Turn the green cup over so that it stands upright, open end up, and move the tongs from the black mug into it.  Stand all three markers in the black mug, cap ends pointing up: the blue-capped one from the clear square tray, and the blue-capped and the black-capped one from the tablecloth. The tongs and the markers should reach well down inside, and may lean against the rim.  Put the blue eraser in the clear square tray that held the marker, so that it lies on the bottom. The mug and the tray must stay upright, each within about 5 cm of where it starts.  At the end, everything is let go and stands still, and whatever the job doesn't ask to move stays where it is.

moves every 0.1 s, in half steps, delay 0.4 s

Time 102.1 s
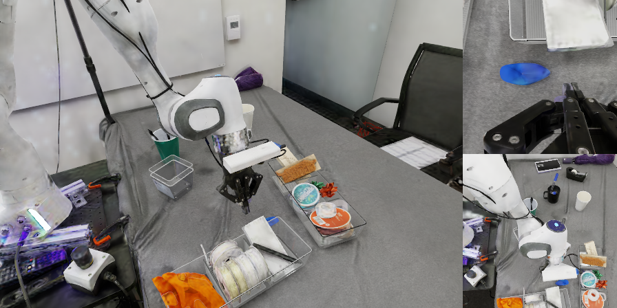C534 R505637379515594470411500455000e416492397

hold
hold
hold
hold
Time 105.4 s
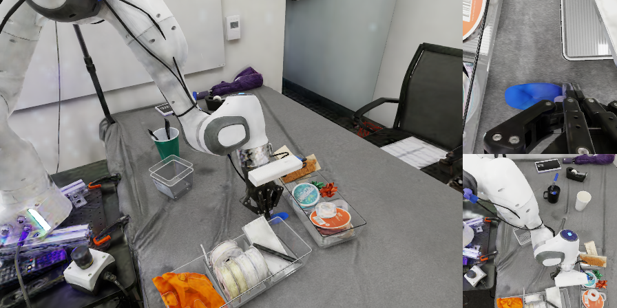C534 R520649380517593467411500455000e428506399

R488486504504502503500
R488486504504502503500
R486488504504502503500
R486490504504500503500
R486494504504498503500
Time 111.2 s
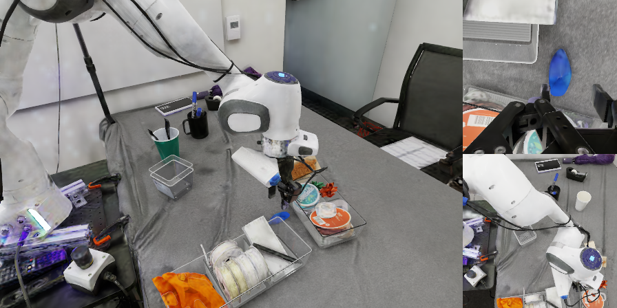C534 R527637387502600500447501585046e428505394

R504512501501506504500
R504510501499504504500
R502508500
R502504500
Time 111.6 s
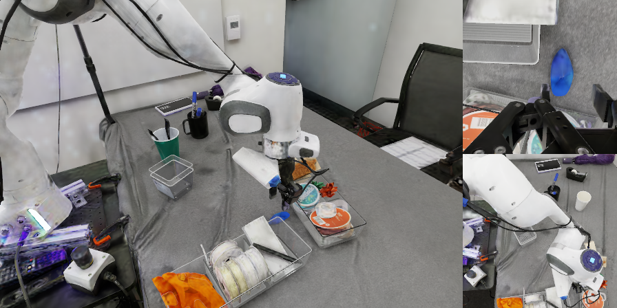C534 R527638387501600500449500586046e429505394

hold
hold
R498496498
R498496496
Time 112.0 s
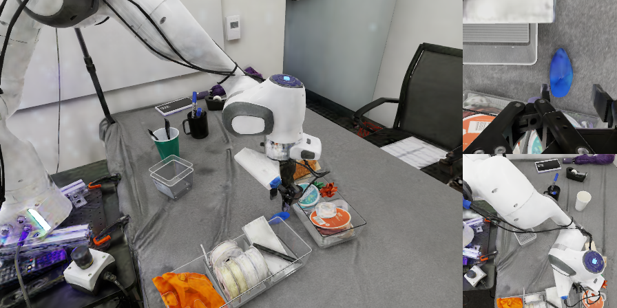C534 R528639387500600501450499587046e430507394

R498498496
R498498496
R498498496
R498498498
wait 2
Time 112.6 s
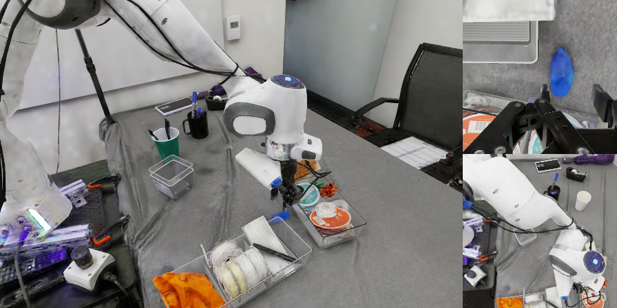C534 R528639387500600500450500587046e430507394

hold
hold
hold
hold
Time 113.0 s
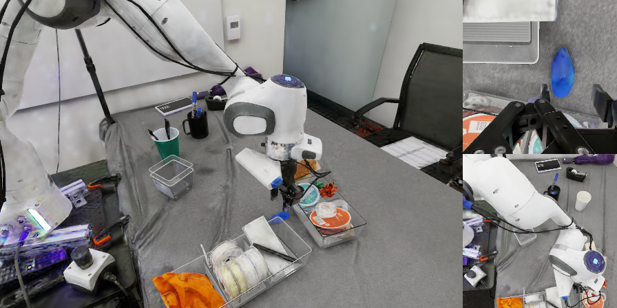C534 R528639387500600500450500587046e430507394

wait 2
R496500499499498504500
R494504497495496509500
R491510493488492520500
R493518491481490527500
R497540490481490525500
R503564490482492520500
R505576491487494512500
R509574491493496507500
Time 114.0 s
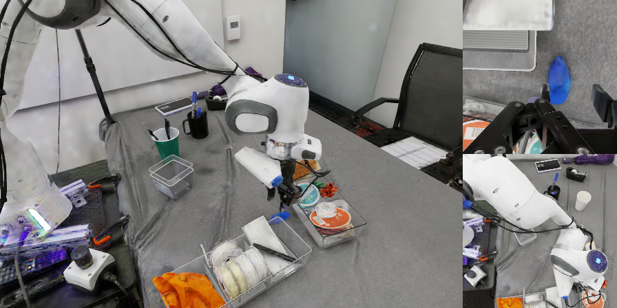C534 R524638386491600496447498585046e431508395

R511560491494498503500
R513546492
R516530496
R516520498
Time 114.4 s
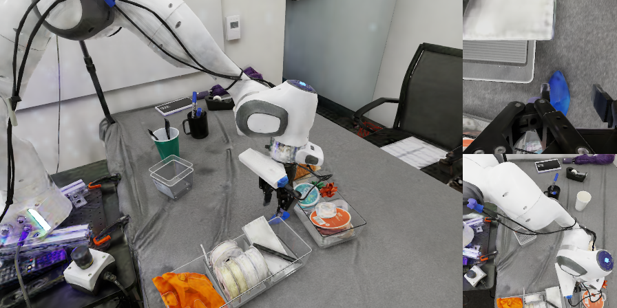C534 R522647385482598490445498584046e434514396

R518516498498498496491
R516514498498498496491
R516514498498498496487
R516516500498498496495
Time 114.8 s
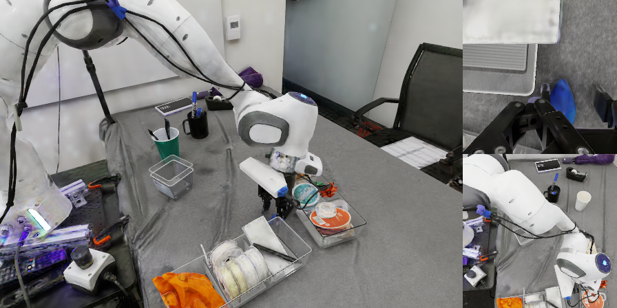C534 R521650384481598489445498583045e436517396

R514514500498498496489
R510514501499498496494
R506510503500500498487
R502504502500500500491
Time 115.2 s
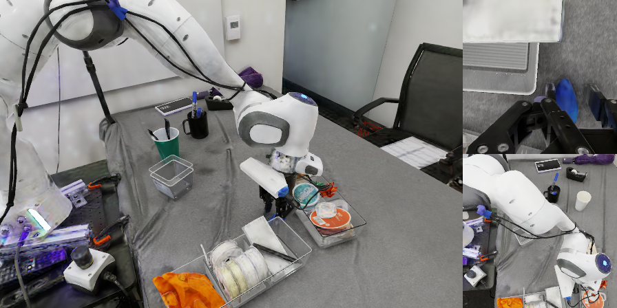C534 R522650384481598489445499583031e436518397

R502502502502500500484
R500504502502500500486
R500504500502500500477
R500504500502500500477
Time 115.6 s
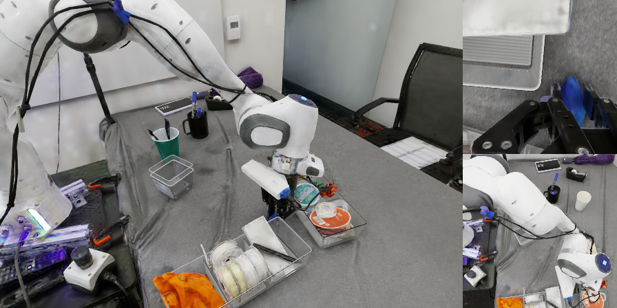C534 R523652384482598488444500583024e437519397

R500492502502500500477
R502480504
R501450510
R500420514502496500490
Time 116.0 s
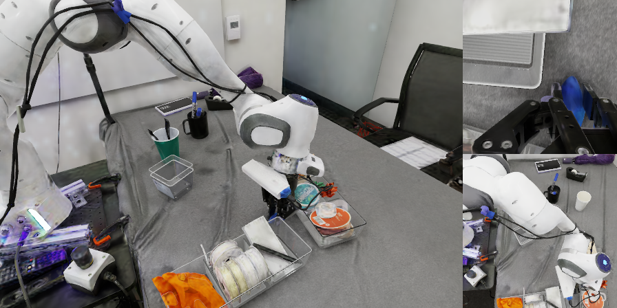C534 R524652384483598488444500583024e437519397

R469414524502486502490
R433414531501476504490
R405424532501468506490
R385432533499464506490
R379434532501462504490
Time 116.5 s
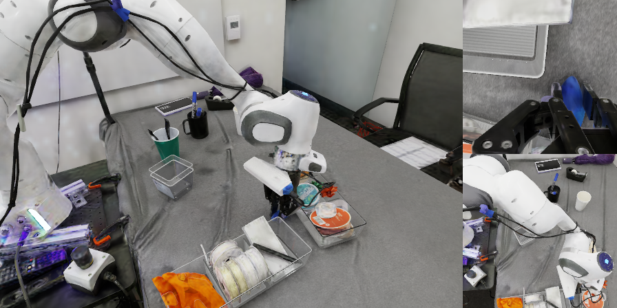C534 R526647386485598488443501582024e435516398

R379434530500462502490
R377432528500462502490
R377428528502460502490
R379428528502460502490
